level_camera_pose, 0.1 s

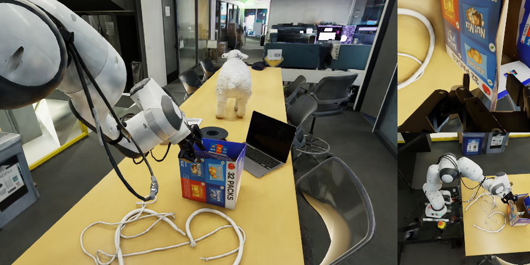R 3 445 721, 47 82 32, 30 -49 82, 50. Camera 706, 0 44 90, 100 1 0
R501611430547582532530451582050

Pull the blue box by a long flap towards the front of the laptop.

R499616424527590534530459586050
